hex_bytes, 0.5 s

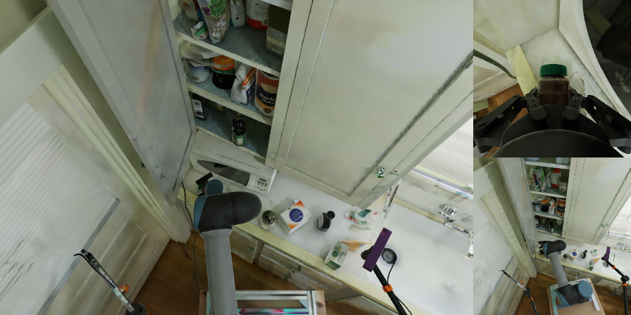R -157 1672 640, -20 94 27, 81 1 58, 62. Camera 1729, 0 89 45, 100 0 0

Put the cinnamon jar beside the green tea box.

6DF91B2FC72A801A3E865
